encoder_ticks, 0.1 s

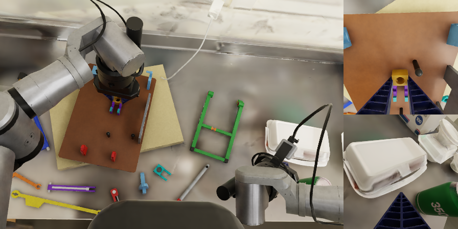R joints -54 -78 91 -133 -18 103 28, 281 -459 71, 41 -71 -57, -60 -68 41, 0. L joints -84 27 -62 -56 77 90 53, 454 65 83, 0 0 -100, -17 -99 0, 28. Camera 142 10 878, 32 -13 -94, 1 -99 14
1431,1158,3084,536,1844,3220,2361,0,1091,2353,1347,1413,2922,3073,2650,28

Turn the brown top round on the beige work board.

1431,1158,3084,536,1844,3220,2361,0,1101,2370,1356,1397,2922,3076,2545,0
